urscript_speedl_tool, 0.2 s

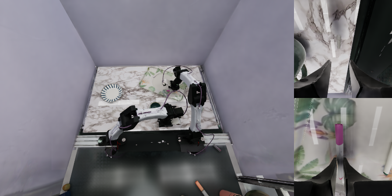R 250 926 608, -31 95 1, -4 -2 100, 11. L 103 889 270, 2 100 -2, 6 -2 -100, 37. Camera 959, 0 87 49, 100 0 0

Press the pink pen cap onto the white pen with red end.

speedl(in_tool([0.000, 0.003, 0.010, 0.01, 0.00, 0.00]), a=5) # right
rq_move(255) # right
speedl(in_tool([0.007, -0.001, 0.000, -0.01, 0.06, 0.00]), a=5) # left
rq_move(144) # left
